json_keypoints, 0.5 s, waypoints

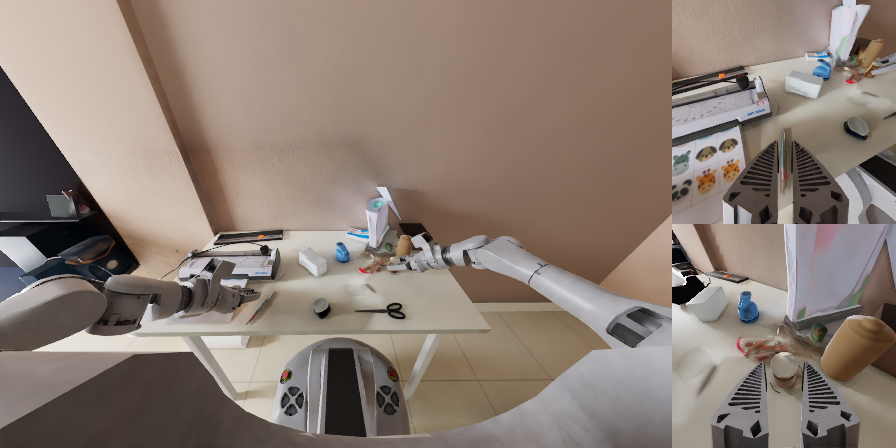R 387 -244 41, 57 48 -67, 64 -76 0, 68. L 190 292 92, 63 -26 -73, -38 -93 0, 24. Base. Camera -236 22 614, 86 -1 -51, -1 -100 0
{"right": {"points": [318.4, -301.8, 121.4, 358.4, -210.6, 41.4, 414.8, -277.6, 41.2]}, "left": {"points": [113.8, 323.6, 179.1, 181.7, 272.1, 91.8, 198.2, 312.4, 91.7]}, "base": [0.0, 0.0, 0.000]}

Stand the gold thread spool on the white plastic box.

{"right": {"points": [318.7, -301.7, 121.8, 358.1, -210.2, 41.5, 415.1, -278.0, 41.1]}, "left": {"points": [112.9, 325.8, 179.0, 180.2, 274.3, 91.2, 197.1, 315.4, 91.3]}, "base": [-0.6, -0.3, 0.000]}
